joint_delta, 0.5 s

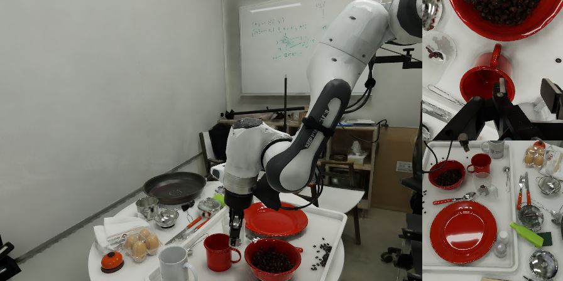R joints 7 36 5 -115 -22 159 7, 625 133 141, 17 -4 -98, -40 91 -11, 45. Camera 312 746 607, 50 -83 -26, -86 -50 -5

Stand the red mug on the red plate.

R515547486558480509494499
